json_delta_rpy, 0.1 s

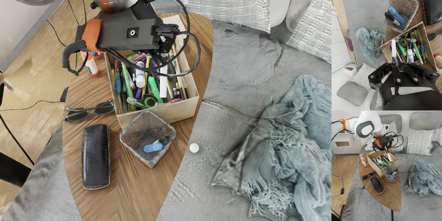R 759 208 192, 35 4 -94, -94 3 -35, 10. Camera 846 -137 648, -10 44 -89, 98 21 0

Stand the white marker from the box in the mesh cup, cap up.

{"arm": {"position": {"x": 2.0, "y": -8.6, "z": 4.0}, "rotation": {"roll": 3.1, "pitch": 0.4, "yaw": -2.3}, "grip": 0.00}}
